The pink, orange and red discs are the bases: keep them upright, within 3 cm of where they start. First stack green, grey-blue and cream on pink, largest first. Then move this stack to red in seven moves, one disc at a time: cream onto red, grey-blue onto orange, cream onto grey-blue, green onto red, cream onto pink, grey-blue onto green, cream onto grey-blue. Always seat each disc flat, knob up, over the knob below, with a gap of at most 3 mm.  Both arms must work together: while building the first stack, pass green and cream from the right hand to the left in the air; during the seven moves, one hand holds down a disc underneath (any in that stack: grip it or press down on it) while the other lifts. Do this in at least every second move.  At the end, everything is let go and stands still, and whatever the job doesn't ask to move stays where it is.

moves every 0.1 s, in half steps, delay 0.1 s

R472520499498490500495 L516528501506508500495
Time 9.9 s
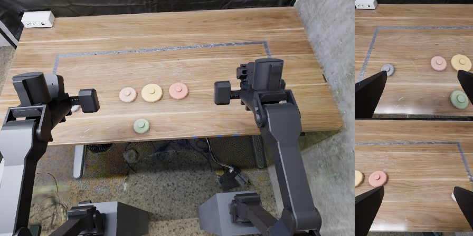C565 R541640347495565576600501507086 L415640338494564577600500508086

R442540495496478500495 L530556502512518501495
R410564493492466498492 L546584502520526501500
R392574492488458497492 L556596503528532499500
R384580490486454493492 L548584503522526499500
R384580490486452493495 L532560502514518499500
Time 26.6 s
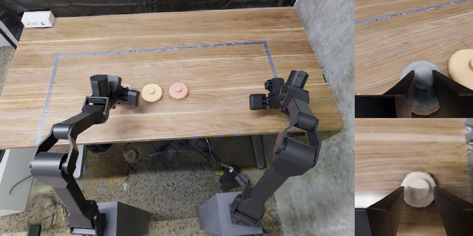C565 R587704369497587549600500507035 L438696379521559578597500474018

R500506508500498500492 L502506498500502500519
R498504502500498500492 L502502500500502500519
R500500500500500500495 L500502500500500500512
R500502500500500500492
R500502500500500500492 L501490480
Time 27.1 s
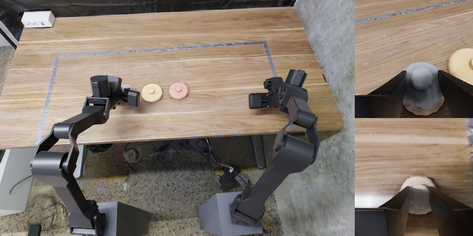C565 R587705370497587549600500507021 L438696379521558578596500474037

R500502500500500500492 L500476462
R498486500500500500492 L533474442510514499510
R494472498500498500495 L566480431522526497510
R456470496500488500495 L590484423534536494515
R420478492502480500506 L596482421541538490508
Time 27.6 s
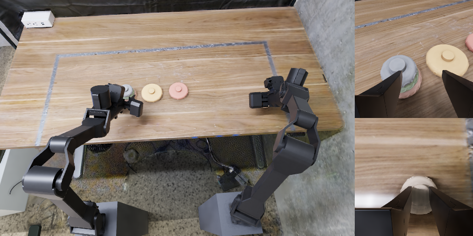C565 R584701369496587549600500509018 L448691366534547581592502460051

R382482488502468500500 L596482421539538488516
R368480487502462500500 L592482425535538488509
R363478487504458498500 L569486444524528491506
R361480485504456498500 L550492459514520495500
R361482485504454500500 L523498479506508496500
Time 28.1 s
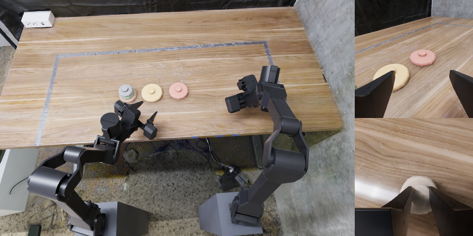C565 R555697366481586547593500537018 L467687351559523578579508439066

R361480485502454500500 L508500492
R361480485504452500500
R363478485504452500500
R363478485504454500500
R361476485504454500500
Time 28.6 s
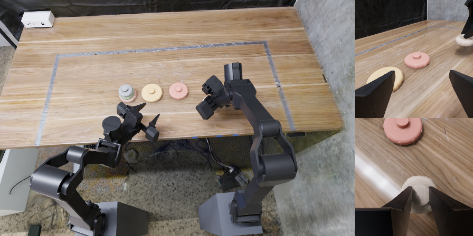C565 R517692362462585537567498574018 L469687349560521577577508437066

R359478485504454502500
R361478485504456502500
R367478485504460500500
R371478485504462500500
R400482491502472502500
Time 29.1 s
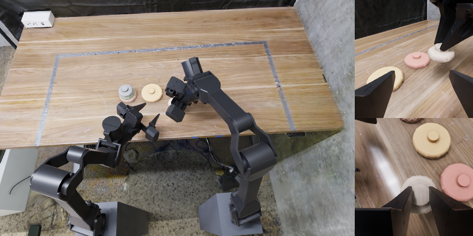C565 R486687358451584524539497592018 L469687349560521577577508437066

R428488492500480502500
R466494498500492500500
R488496501
hold
hold
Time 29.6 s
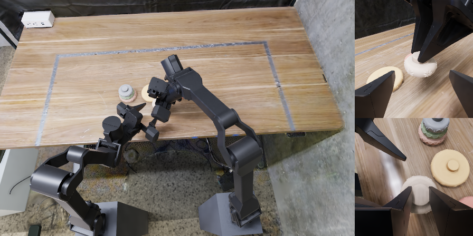C565 R474686357448584518528497596018 L469687349560521577577508437066

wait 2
L513504519500502500500
L526508537498506500500
L530508540500506500500
L528508532
L521506521500502500500
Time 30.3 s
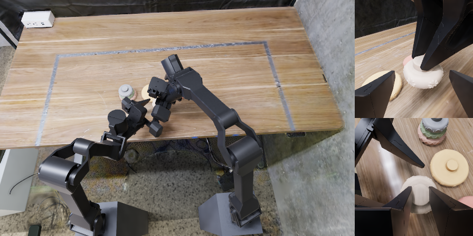C565 R474686357448583518528497596018 L474689356563521575575508435066

L513502517
L506504508500502500495
L504500502500502500495
L500500500500500500492
L500500500500500500492
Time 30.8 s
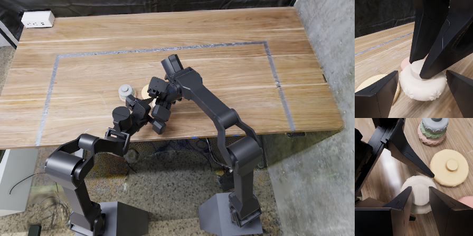C565 R474686357448583518528497596018 L476689358563521574575508434059

L500500500500500500492
L500500500500500500492
R502500500500500500519 L500498502500500500495
R502502500500500500519 L500500500500500500492
R500502498500500500511 L502500500500500500492
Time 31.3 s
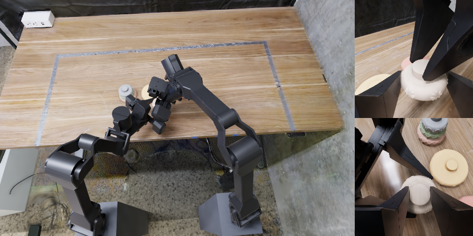C565 R474686357448583518528497596032 L476689358563521575575508434049

L500500500500500500495
R512474497500506504500 L472494495500494500492
R526452495500514508500 L442486489498486500495
R507446512501522516500 L407486509498472498495
R480454529501524522500 L390486530498464494495
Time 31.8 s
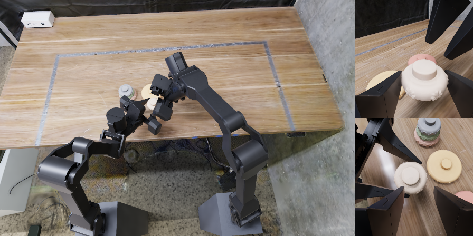C565 R477678358445581523536498593036 L467687357557522580580507441048

R479474521501514514500 L387494554496460494506
R492490508502506506500 L390502566496462494500
L410510579498468494500
L425520586498472494500
L454522568498482496500
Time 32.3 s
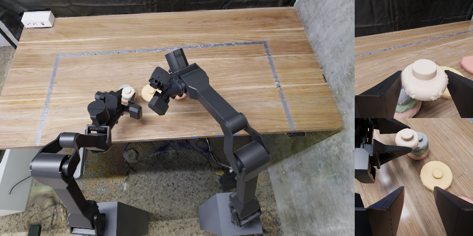C565 R474675361442577528543500590036 L443688372533521592594502466048

L472522547500490498500
L489514521
L496504508
hold
hold
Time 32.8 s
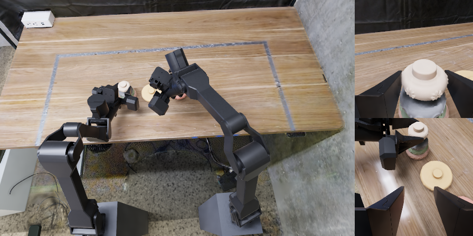C565 R474675361442577528543500590036 L438692380527521594596501473048

L498508502
L498516502
L500520500
L500516500
L500512500
L498510500
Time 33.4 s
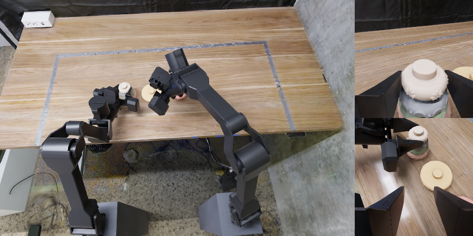C565 R474675361442577528543500590036 L438695380527521594596501472048

R473488515502496502500 L500506500498500500519
R444478529502494504500 L500502500498500500519
R407478549505494512500 L500502500500500500512
R387488560507494516500
R393522556507494516500 L492494470496504502516
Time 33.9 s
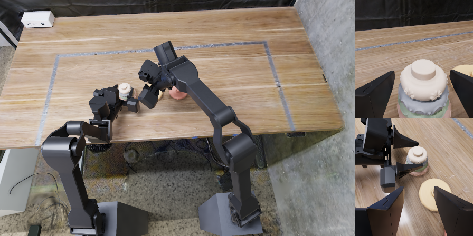C565 R461673368437573528540500592036 L438696380527521594596501472067

R409552547507496516500 L483486441490508503517
R440562533503498512500 L488510457486516505508
R461552520502498506500 L497536488484522507500
R484526507 L500530502490516505500
R494508504 L500510500498506502500
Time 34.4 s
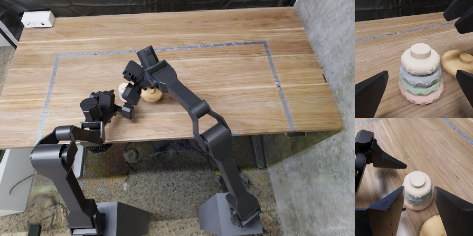C565 R444684377430566528538501593036 L436698373537531588592500461083

hold
hold
hold
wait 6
R486514505 L502518506
R473530513502498500500 L503540512
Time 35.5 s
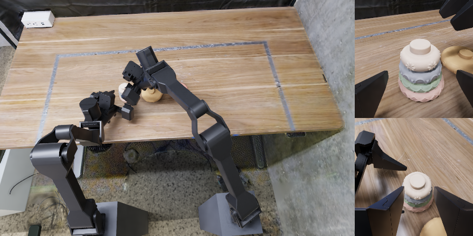C565 R443685377430565528538500593036 L436699373537531587592501460083

R469530514 L503540514
R473528511 L507532512500502500500
R482516507500498500500 L507520510
R488512505 L504516508
R494508504500500500495 L502508504500500500495
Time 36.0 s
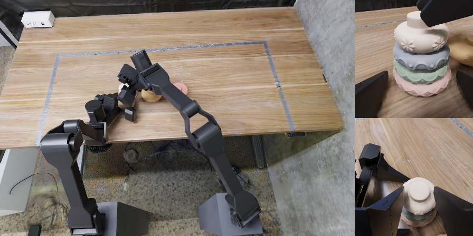C565 R437692379429565527536500593036 L437708376538532587592500460083

R496502500500500502495 L500502502500500500495
R498502500500500500492 L500498502500500500492
R500500500500500500492 L500498502500500500492
R502498502500500500492 L500498500500500500495
R502504500498500500492 L500498500502500500492
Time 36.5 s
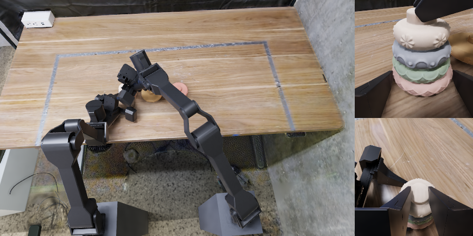C565 R437692380429565527536499593020 L437708376538532587592500460071

R500484498500500500495 L500500500500500500495
R504468500500500500492 L500500500500500500495
R548466505500508500495 L500498502500500500492
R590468509500514500495 L502500500500502500495
R627486515500520500506 L500498500502500500495
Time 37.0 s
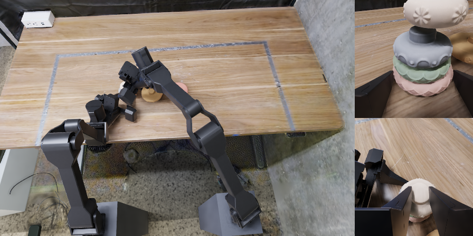C565 R442687380430565529538500592018 L437708376538532587592500460069

R639494513500524500500 L500500500500500500495
R644502512500526500500 L502500500500500498506
R643508514500526500500
R636532513500526500500
R626552513500524500500
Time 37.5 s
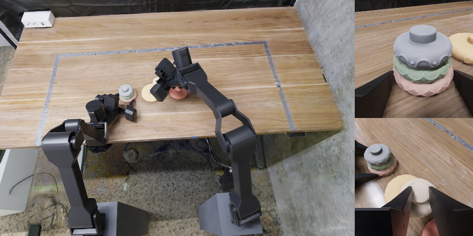C565 R477687383438565543557500582018 L437708376538531587592500460069

R588558507500518500500
R558550505500512500500
R522524501
R508508502
hold
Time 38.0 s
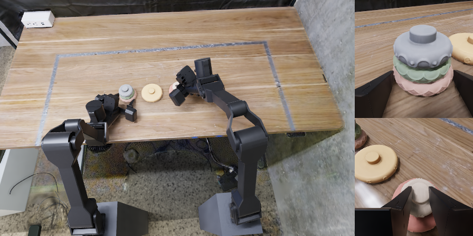C565 R494697385443565550566500575018 L437708376538531587592500460069

hold
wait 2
R500508500 L500500500500500502515
R500516498 L500500500500500500515
R500518498 L500500500500500500510
R500516500
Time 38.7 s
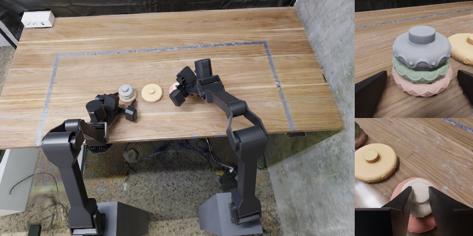C565 R494699385443565551566500575018 L437708376538531587592500460084

R500510500 L496478492
R500506500 L495454486
R500504500500500500519 L481446473482500509495
R500502500500500500519 L470450464465500516495
R500504498498500500511 L477448477455508522492
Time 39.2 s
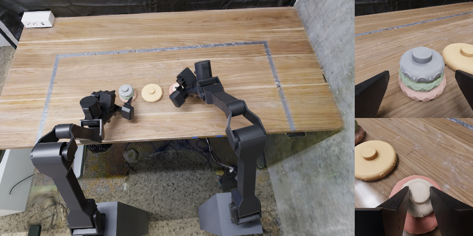C565 R494700385443565551566500575032 L435699372537539584591500460078

L492448496455516524492
R515488487504506504511 L507452510463520520495
R527472475508512508512 L515462515471520517492
R532492466515518517506 L509478515485512509492
R532516464521522521500 L504494504496504502492
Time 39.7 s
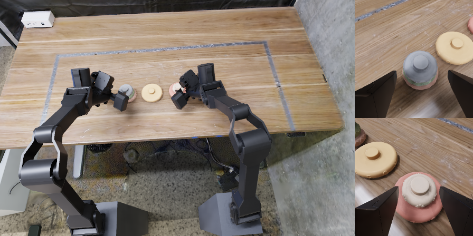C565 R498698381443559558571500570048 L435688373538570561584501446053

R521520475513516513500 L500504500500500500492
R506504492504506504500 L498502500500500500492
R498494502 L498502500500500500495
L498500500500500500492
L500500500500500500495
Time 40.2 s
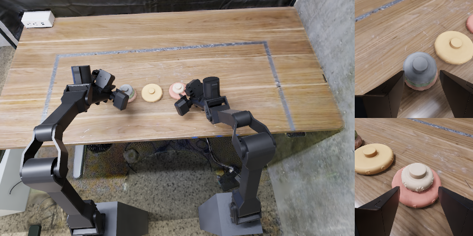C565 R500700378444552565576500565047 L434688373538569561585501447032

hold
hold
hold
hold
hold
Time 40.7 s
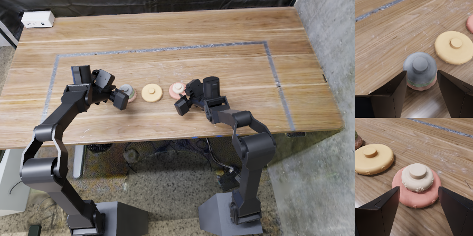C565 R500700378444552565576500565047 L434688373538569561585501447036

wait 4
L507516512
L515530527500504500500
L519534529
L517526523500504500500
L511520517500504500496
L507514512
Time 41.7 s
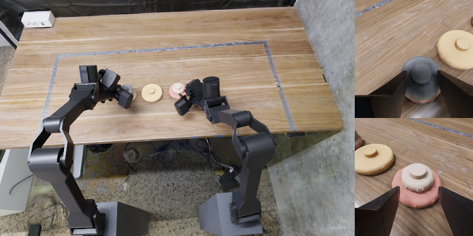C565 R500700378444552565576500565047 L438695378540570560583501444035

L504508506500502500492
L502500502500500500492
L500500500500500500492
L500500500500500500492
L500500500500500500495
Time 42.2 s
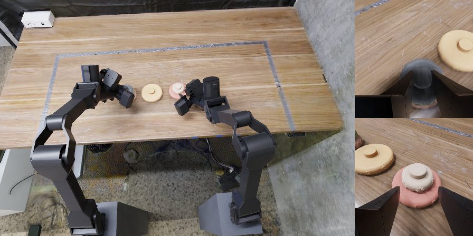C565 R500700378444552565576500565047 L438696379540570560583501444020

L500500500500500500492
L502484500500500500495
L504468500500500500495
L544462502500510500506
L584464506500518500500
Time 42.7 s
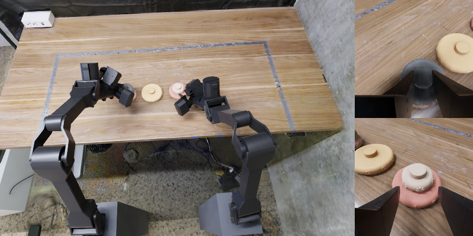C565 R500700378444552565576500565047 L439693379540570559582501443018

L616488508500524500500
L626510509500526500500
L590532507500520500500
L554542505500512500500
L518528503
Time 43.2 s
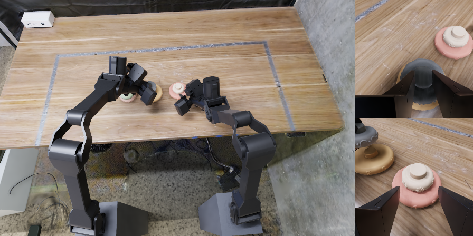C565 R500700378444552565576500565047 L464695381551570550570500429018

L506510500
hold
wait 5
R498496502523502519500 L498508502
R494490502544504536500 L496516502
R496490500533502528500 L498518502
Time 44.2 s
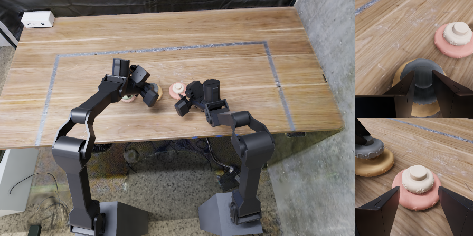C565 R499700378441541570576499564047 L465697381551570550570500428018

R498492500511500511500 L500518500
L500512500
L500510500
L502504498500500500519
L502502498500500500519
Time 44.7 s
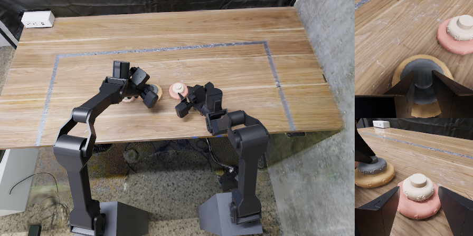C565 R499698379439528574577500564047 L465700381551570550570500429022

L502502500500500500511
hold
L493486490
L485470481500498500500
L523470487498508504500
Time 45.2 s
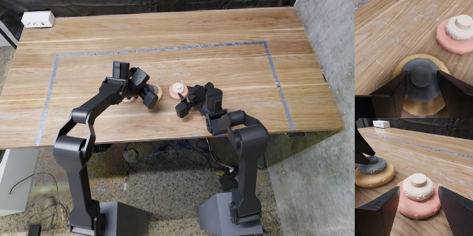C565 R499698379439528574577500564047 L464698380551570550570501429035

L566480495494520508500
L600480503491532512500
L608484506489538515500
L588484507493532514500
L564488503496522508500
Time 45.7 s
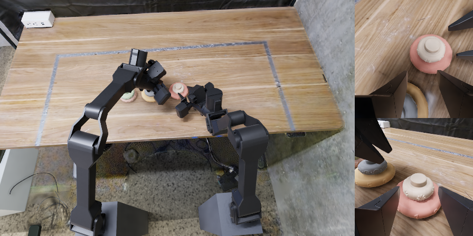C565 R499698379439528574577500564047 L482693380554577534553501415035

L530498504498510504500
L508500502
hold
hold
hold
